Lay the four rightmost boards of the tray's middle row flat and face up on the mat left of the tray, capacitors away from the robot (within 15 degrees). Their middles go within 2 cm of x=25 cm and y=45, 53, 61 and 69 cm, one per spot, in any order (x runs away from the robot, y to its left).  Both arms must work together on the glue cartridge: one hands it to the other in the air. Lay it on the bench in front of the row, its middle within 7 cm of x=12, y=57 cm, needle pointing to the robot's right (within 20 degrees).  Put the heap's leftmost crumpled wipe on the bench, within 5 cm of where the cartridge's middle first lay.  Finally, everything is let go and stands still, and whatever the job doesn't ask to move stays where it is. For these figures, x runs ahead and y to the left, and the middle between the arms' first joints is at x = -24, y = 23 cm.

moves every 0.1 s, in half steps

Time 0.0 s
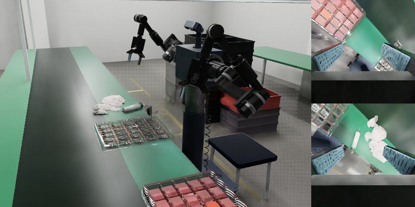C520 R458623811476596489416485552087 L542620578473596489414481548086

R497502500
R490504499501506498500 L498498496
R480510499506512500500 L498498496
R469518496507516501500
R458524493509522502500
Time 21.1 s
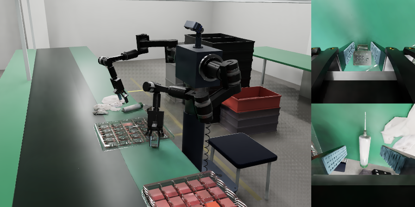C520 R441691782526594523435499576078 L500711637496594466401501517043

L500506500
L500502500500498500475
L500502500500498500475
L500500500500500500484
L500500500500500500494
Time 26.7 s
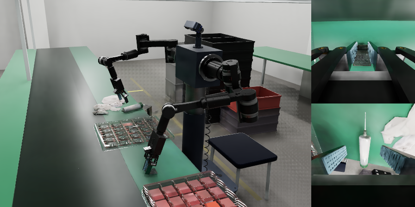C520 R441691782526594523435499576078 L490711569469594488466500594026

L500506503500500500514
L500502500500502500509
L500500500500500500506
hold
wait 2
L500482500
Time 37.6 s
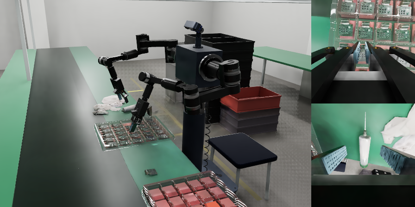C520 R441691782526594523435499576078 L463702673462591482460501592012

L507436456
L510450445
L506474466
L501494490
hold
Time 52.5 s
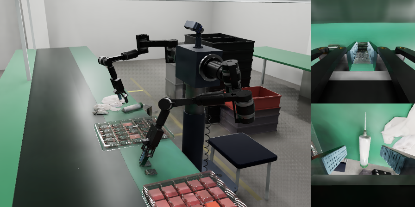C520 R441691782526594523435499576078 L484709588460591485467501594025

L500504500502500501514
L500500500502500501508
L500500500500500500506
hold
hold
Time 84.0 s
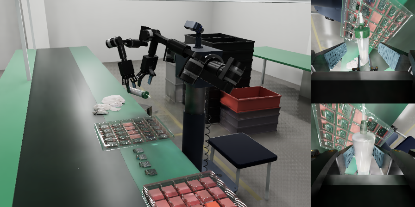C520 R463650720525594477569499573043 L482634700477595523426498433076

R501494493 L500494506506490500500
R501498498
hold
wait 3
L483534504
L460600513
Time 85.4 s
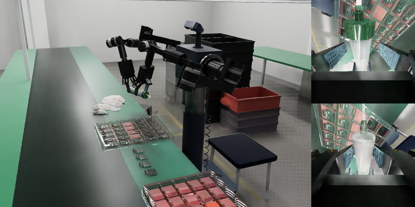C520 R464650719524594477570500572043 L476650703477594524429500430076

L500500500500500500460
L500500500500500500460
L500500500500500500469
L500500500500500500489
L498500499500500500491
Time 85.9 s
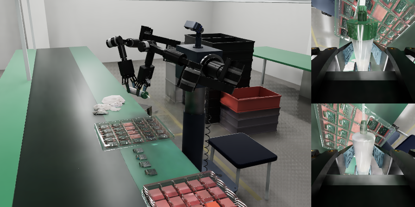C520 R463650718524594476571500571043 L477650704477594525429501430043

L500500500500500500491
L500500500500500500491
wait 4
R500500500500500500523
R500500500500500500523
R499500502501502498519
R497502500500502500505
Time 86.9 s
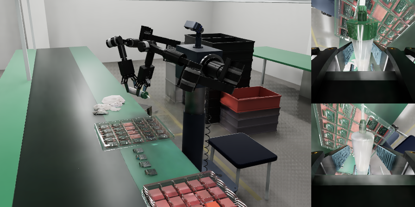C520 R464649718524594476569500572065 L476650704477594524429500430043

hold
hold
hold
R495486506500500500514
R489472512500500500514
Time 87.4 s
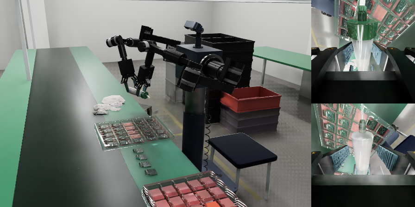C520 R463648719524594477570500572071 L476650704477594524429500430043

R484456515500500500511
R479444518
R479448518
R483454517
R491474508
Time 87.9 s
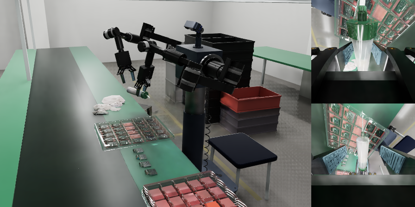C520 R458635724524594476570500571077 L476650704477594524429500430043

R497494500
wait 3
L500502494
L494504479501502498490
L489508461503506500490
L485516439503508500490
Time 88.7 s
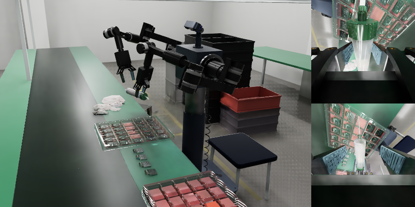C520 R458635724524594476570500571077 L475651698478594526426501433043

L483524419506510500490
L485532402506510500490
L490542387504510501490
L497554375504510501490
L511564366504510501490
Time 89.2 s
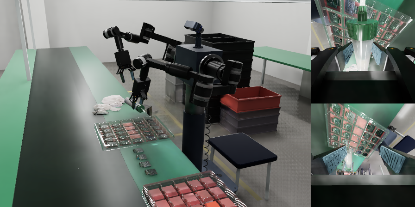C520 R458635724524594476570500571077 L473663669480592533418503443043

L525572362504510501490
L539580358503512500490
L554586359500512500490
L569586366500510500490
L581584374497510500490
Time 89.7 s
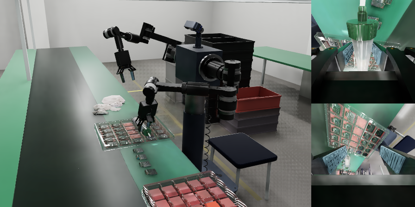C520 R458635724524594476570500571077 L487685633484592536411502455043

L590582382497508500490
L595574394497508500490
L597564407496508499490
L592556421495508496490
L583546435495506496490
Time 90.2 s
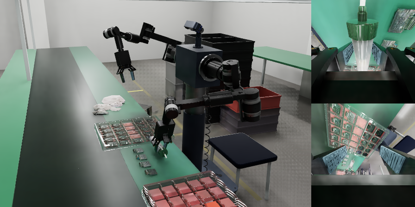C520 R458635724524594476570500571077 L511702608488593534407501464043

L569534451496506499490
L552524465
L530514481498502499490
L511504494
hold
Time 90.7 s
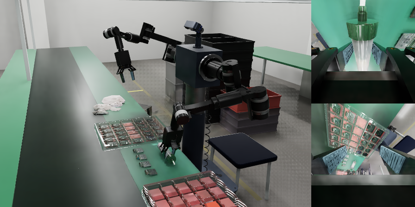C520 R458635724524594476570500571077 L520707601489594532406501466043

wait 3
L500504500
L500508500
L500512500
L500512500
L500512500
L500510500
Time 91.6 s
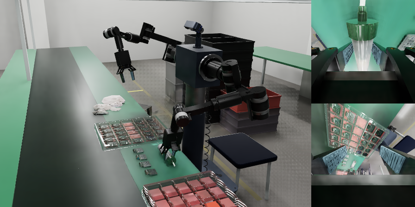C520 R458635724524594476570500571077 L520710601489594532406501466043

L500506500503500500525
L500502500503500500525
L500500500500498500520
L500500500500500500505
hold
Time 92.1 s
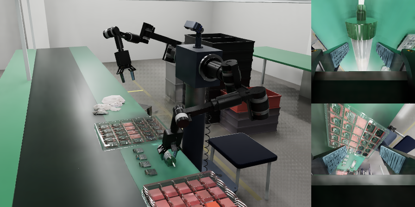C520 R458635724524594476570500571077 L520710601489594533406501466067

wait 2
L501478496
L504456490
L497430479
L489412470
L470410461
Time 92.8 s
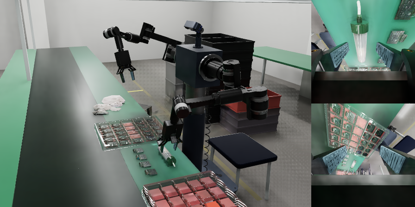C520 R458635724524594476570500571077 L520696598490594534405501468067

L457414455
L458424460
L464436466
L474458478
L484474488
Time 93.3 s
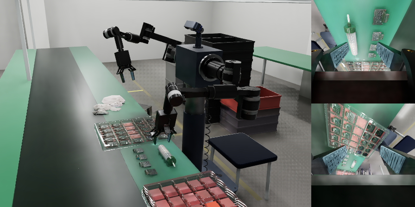C520 R458635724524594476570500571077 L510678587489594533406501466067

L494488495
L498496499
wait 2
R497502500
R490506502499498502500
R480512504496494505500
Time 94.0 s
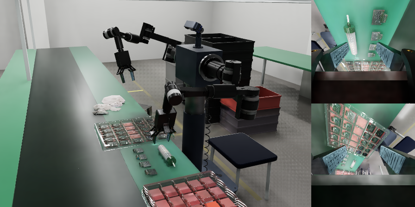C520 R458635724525594476569500572077 L509677587489594533406501466067

R469518505496490507500
R459524507496488507500
R451530510495486509500
R444534515495482512500
R439540518495480514500
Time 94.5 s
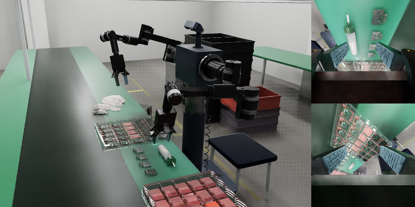C520 R445643726519595475555511583077 L509677587489594533406501466067

R435546523497480516500
R430550529497478516500
R427552535498476517500
R428556540501474517500
R428560546501474517500
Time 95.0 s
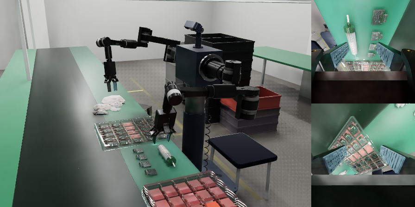C520 R425657735509597476530520593077 L509677587489594533406501466067

R428562552504474517500
R430562559507472517500
R435562560507470517500
R438560565508472515500
R444560568509472514500
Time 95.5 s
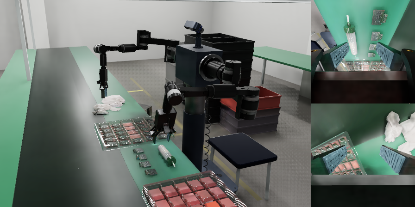C520 R407674751499599484498516599077 L509677587489594533406501466067

R449558567511472512500
R453554566512474511500
R459548562511476509500
R466544560509478508500
R470538556510480506500
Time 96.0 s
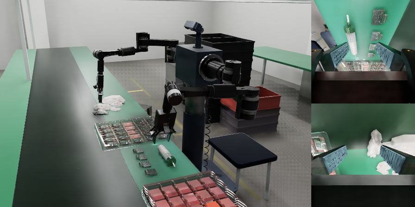C520 R396686766493599491474507596077 L509677587489594533406501466067

R476532548509484505500
R483526538507486504500
R488518529506490502500
R494510516
R499504504
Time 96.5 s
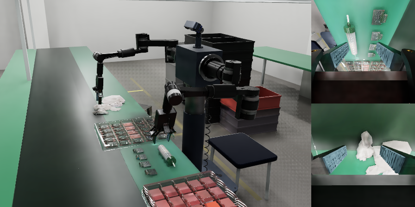C520 R392692775491600497463500593077 L509677587489594533406501466067

hold
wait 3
R497536503
R499602510
R505614512
R506558508
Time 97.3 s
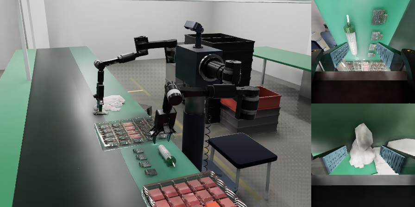C520 R391708778490599497464499593077 L509677587489594533406501466067

R502512501
hold
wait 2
R501502498
R500506497
R500506497
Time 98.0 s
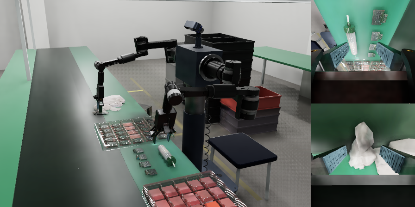C520 R391710778491599497464500593077 L509677587489594533406501466067

R501506498
R501504498500502500500
R500504497
R500506497
R501506498
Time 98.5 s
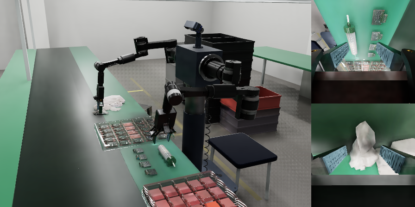C520 R391711778491600497465500594077 L509677587489594533406501466067

R501504498
R501504498
R500506497
R498506499
R501504498
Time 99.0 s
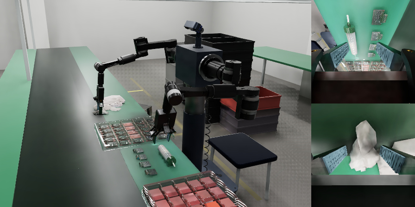C520 R391712777491600497465500594077 L509677587489594533406501466067

R501502498
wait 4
R500502500500500500495
R500500500500500500495
R500500500500500500495
R500500500500500500493
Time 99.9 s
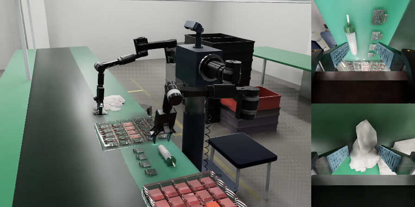C520 R391712777491600497465500594072 L509677587489594533406501466067

R500500500500500500493
R500500500500500500493
R500500500500500500493
R500500500500500500493
R500500500500500500493
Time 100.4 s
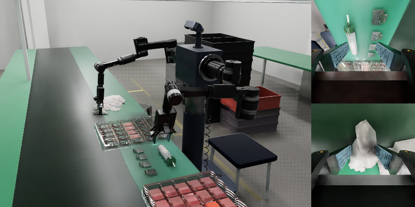C520 R391712777491600497465500594057 L509677587489594533406501466067

R500500500500500500493
R500500500500500500493
R500500500500500500493
R500500500500500500493
R500500500500500500495
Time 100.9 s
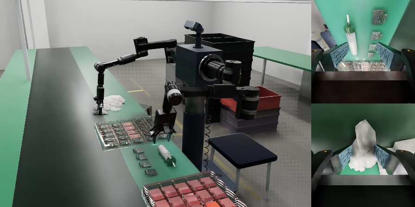C520 R391712777491600497465500594053 L509677587489594533406501466067

R500500500500500500495
R500484500500500500507
R500466500
R507444504
R517426504
